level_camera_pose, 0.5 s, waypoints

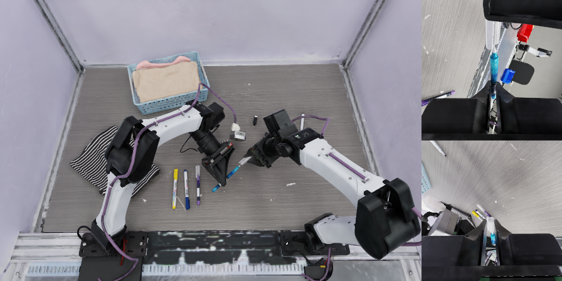R 107 831 407, -32 87 37, 58 49 -65, 14. L 23 835 329, 60 51 -62, 36 -86 -35, 8. Camera 949, -2 87 49, 100 2 0
R527708352468587537558549435014 L506709332560551438536414465008

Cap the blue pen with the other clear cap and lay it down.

R525708350466587535561549437000 L506709332560551438536414465000
